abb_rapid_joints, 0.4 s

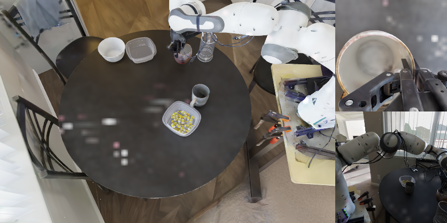R joints -8 64 -33 -57 42 105 4, 696 -285 118, -2 21 -98, 69 71 14, 8. Camera 680 552 1053, 4 -46 -89, -100 -7 -1
MoveAbsJ [-7.8,63.8,-33.0,-56.7,41.8,104.8,3.8], vmax, fine, tool0;
g_MoveTo 8.3;

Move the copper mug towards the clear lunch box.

MoveAbsJ [0.7,56.2,-33.9,-71.0,41.8,109.6,5.1], vmax, fine, tool0;
g_MoveTo 0.3;
